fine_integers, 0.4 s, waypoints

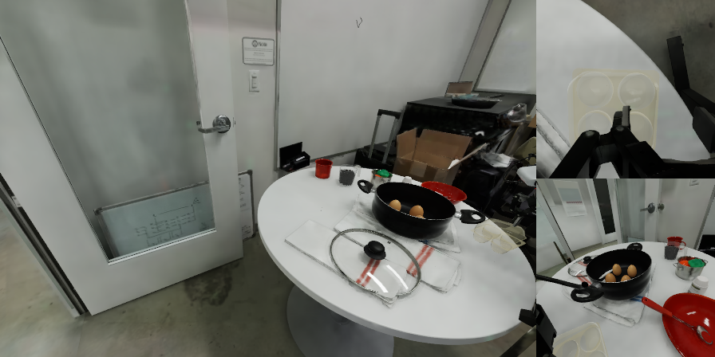R 281 -206 92, 0 -16 -99, -97 25 -4, 56. Camera 338 711 516, 72 -52 -46, -58 -81 1
28132,-20565,9218,18540,-24118,1940,5596

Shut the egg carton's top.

27401,-19943,8304,18506,-23782,873,5613
